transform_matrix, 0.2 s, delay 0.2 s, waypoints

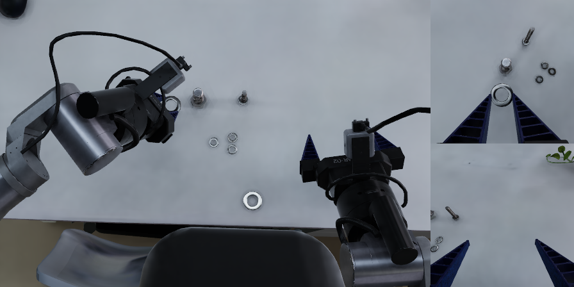R 343 -218 118, 80 12 -58, 16 -99 1, 103. L 395 86 90, 36 -41 -84, -75 -66 -1, 34. Camera 132 -5 1137, 18 0 -98, 3 -100 0
right matrix: 0.573 0.163 0.803 0.343 0.107 -0.987 0.124 -0.218 0.812 0.015 -0.583 0.118; gripper: 0.103
left matrix: 0.550 -0.753 0.360 0.395 -0.634 -0.658 -0.406 0.086 0.543 -0.005 -0.840 0.090; gripper: 0.034

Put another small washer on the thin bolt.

left matrix: 0.547 -0.757 0.357 0.399 -0.640 -0.653 -0.406 0.074 0.540 -0.006 -0.841 0.090; gripper: 0.024
